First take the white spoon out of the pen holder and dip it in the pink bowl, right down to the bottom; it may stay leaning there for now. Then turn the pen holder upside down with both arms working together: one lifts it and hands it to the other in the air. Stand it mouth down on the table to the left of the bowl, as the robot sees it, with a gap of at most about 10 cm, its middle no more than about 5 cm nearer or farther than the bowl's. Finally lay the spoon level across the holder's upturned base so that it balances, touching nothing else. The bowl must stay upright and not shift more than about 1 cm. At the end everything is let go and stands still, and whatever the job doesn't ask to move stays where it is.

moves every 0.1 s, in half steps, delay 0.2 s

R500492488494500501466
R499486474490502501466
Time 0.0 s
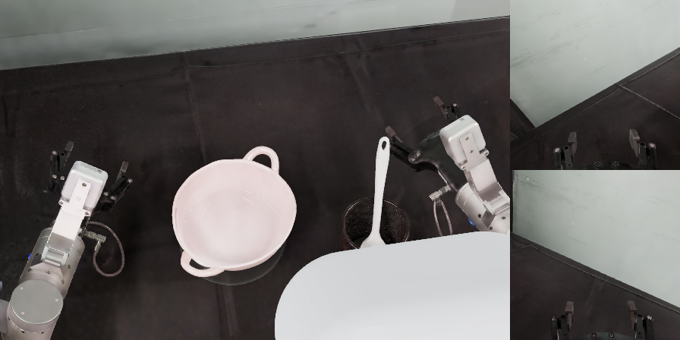C556 R553737432457511590585469544070e613709303 L442741418517515597593532479071e421709278

R497464443480502501475
R494454417467502504493
R490436400463502505500
R491434392461504505500
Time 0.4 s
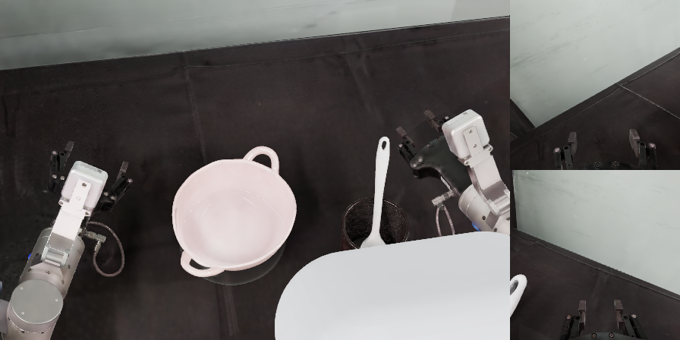C556 R553733425459522589586476546037e618707298 L442741418517515597593532479071e421709278

R489434398459502505500
R487440410459502505500
R485454446457504505500
R477468475455506506500
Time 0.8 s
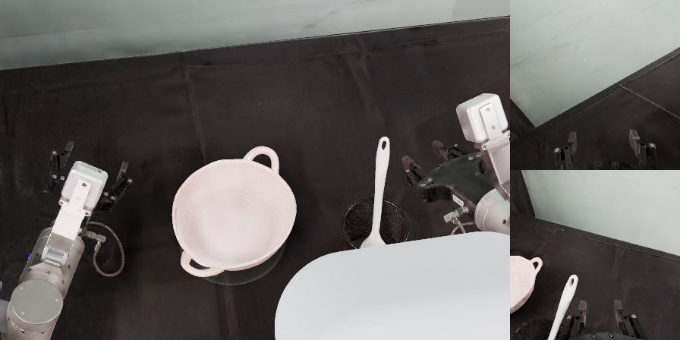C556 R551722404460547579588494548037e624703291 L442741418517515597593532479071e421709278

R473470507455506508500
R467474520454506510500e488472631
R477488523447506503500e515438641
R475490521441504503500e524410646
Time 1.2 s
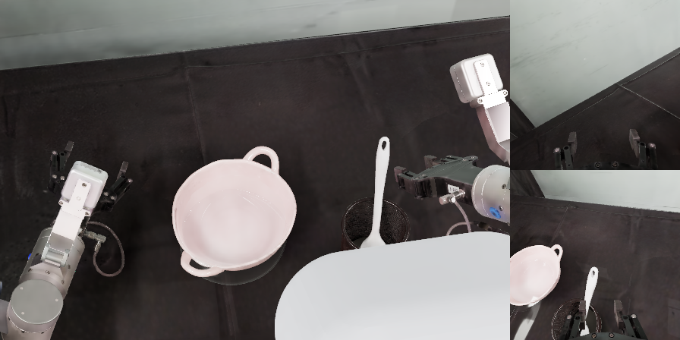C556 R546718398459567562589514543037e615708301 L442741418517515597593532479071e421709278

R484490518449504502500e529406625
R496490518460504499500e528412596
R508490517480504496500e518444551
R508494513
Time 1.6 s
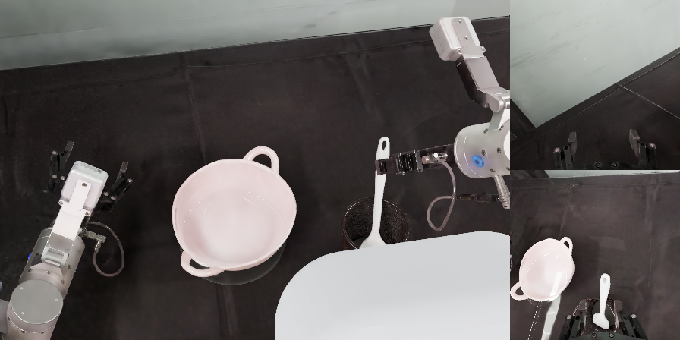C556 R541718400457581540589530536037e617699319 L442741418517515597593532479071e421709278

hold
hold
hold
hold
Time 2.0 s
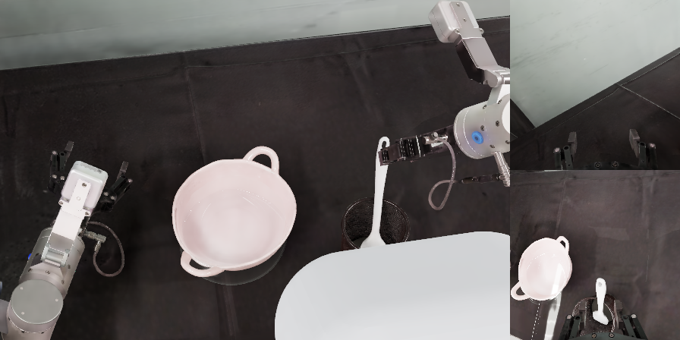C556 R542717401459583537590530533037e619693325 L442741418517515597593532479071e421709278

R498508504
R493518505
R485536510
R478550515e498498504
R476548515e507486509
R488540515
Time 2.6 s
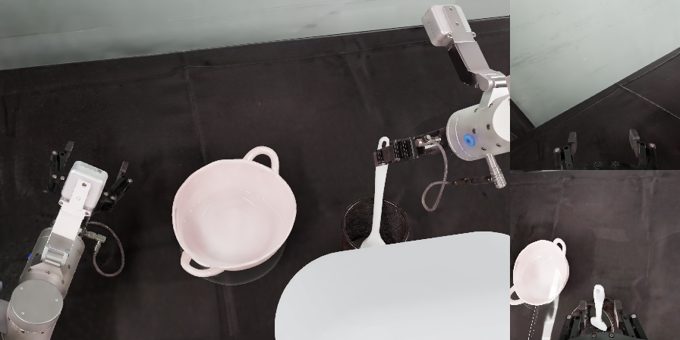C556 R540721404459583537590530533037e617695325 L442741418517515597593532479071e421709278

R491522509500500500463
R492512503500500502463e509484507
R496506501500500500475e513480506
R506504503500500498486
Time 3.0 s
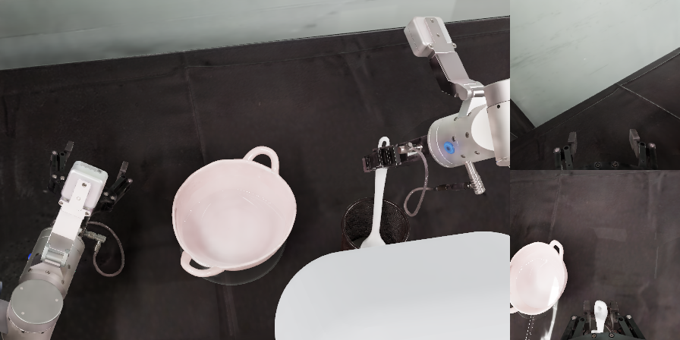C556 R537728406458583537589530533020e617693327 L442741418517515597593532479071e421709278

R503496504500500500486
R503488508500500500486
R502460516
R501434522500504500490e510450535
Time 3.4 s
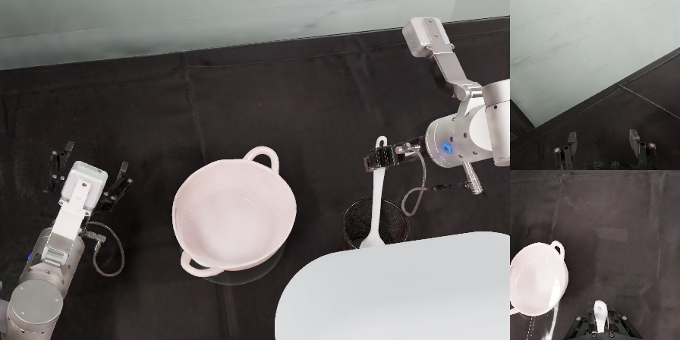C556 R537728407458583537589530533015e618690329 L442741418517515597593532479071e421709278

R501400524502508500490e515426544
R509378525502510498490
R497384522500516502490
R486402518498524504490
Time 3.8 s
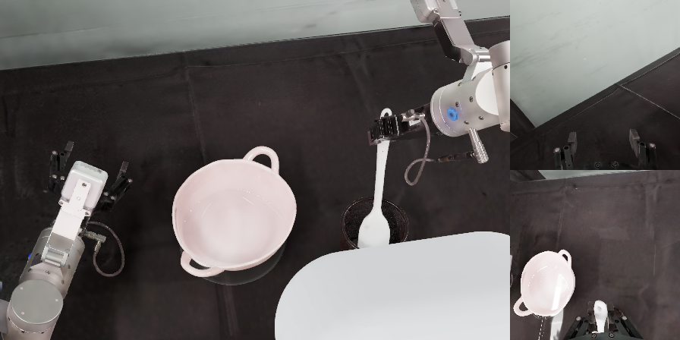C556 R537714409460584537591531529015e619682335 L442741418517515597593532479071e421709278

R468452512496538503490e483452536
R457488509493548505490e477458535
R451516502491550505490
R448522499489554507490
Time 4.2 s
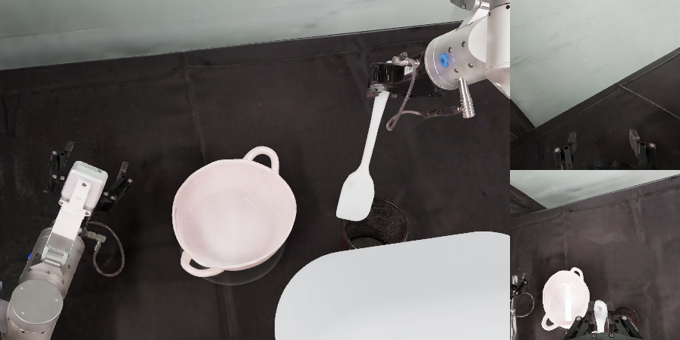C556 R534700413467584543594534505015e616672342 L442741418517515597593532479071e421709278

R443540501489554505490
R443550503489554505490
R439564500489552505490
R439570500489550505490
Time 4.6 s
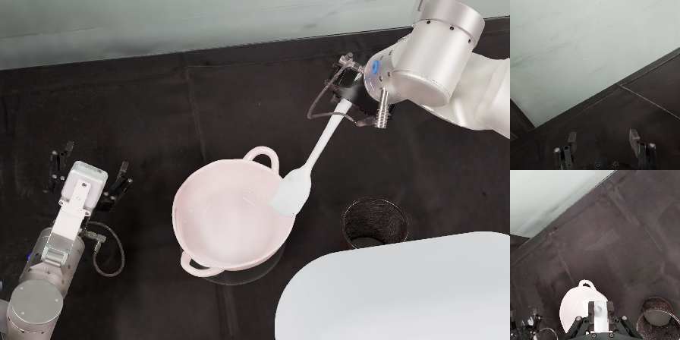C556 R524706414481586547585538465015e607665350 L442741418517515597593532479071e421709278

R452556500494534503490
R468536498496520501490
R486516500498510502490
R494506499
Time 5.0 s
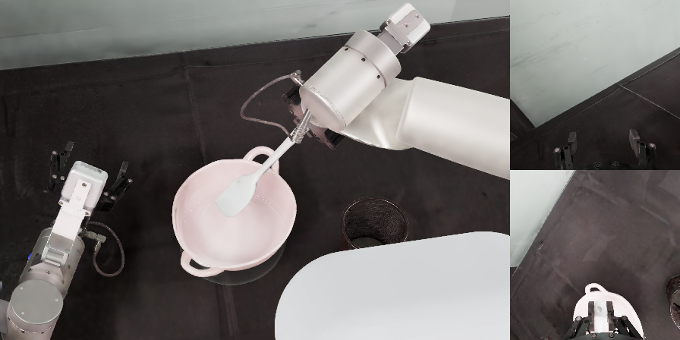C556 R514718414492588546569538439015e594664356 L442741418517515597593532479071e421709278

hold
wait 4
R502512500
R504522500498500504490
R510550501495500507490
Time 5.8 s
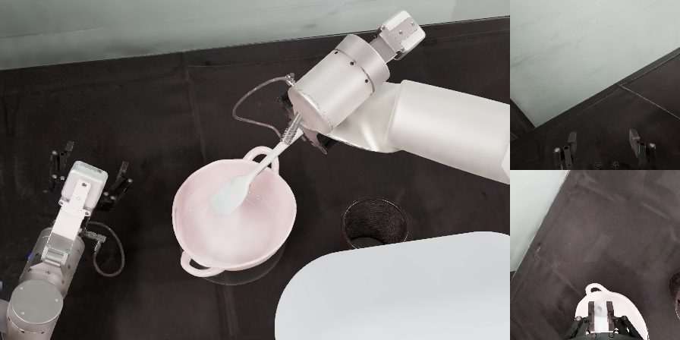C556 R512719414493589545567538437015e592666356 L442741418517515597593532479071e421709278

R514568504493500511490e515572474
R518582502491500511490e514584466
R514584498490502513490
R514566500493502509490
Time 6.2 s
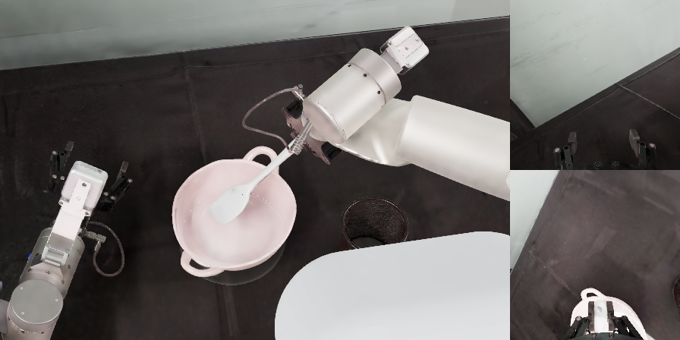C556 R514729415487589543565540436015e594673353 L442741418517515597593532479071e421709278

R512550500495500507490e503548474
R506528501e497544475
R503522494496502503490
R499506496498500502526
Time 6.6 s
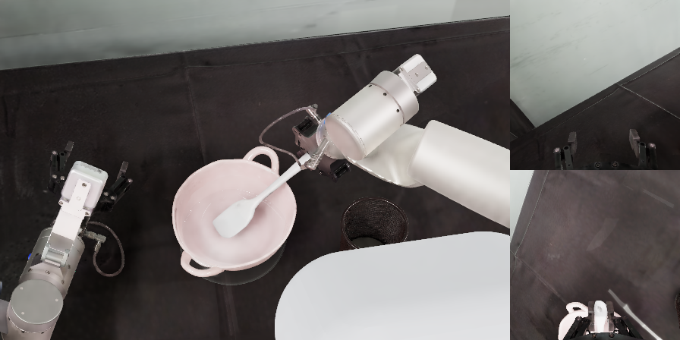C556 R516740416482590540562542434015e596683348 L442741418517515597593532479071e421709278

R500502500498500500526
R500500500500500500522e495514493
R500500500500500500506e495514493
R497502496
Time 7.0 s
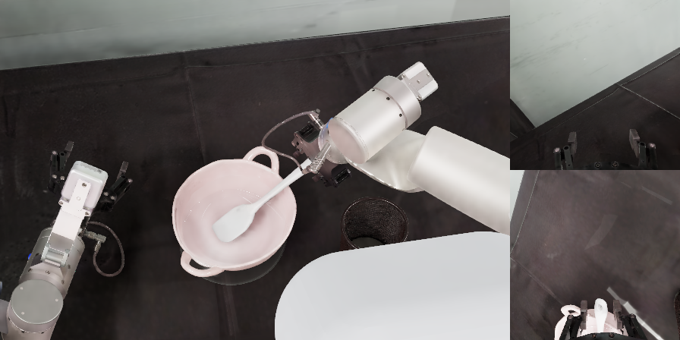C556 R517742416481590539561542433037e596686346 L442741418517515597593532479071e421709278

R497500496
R500498500
hold
hold
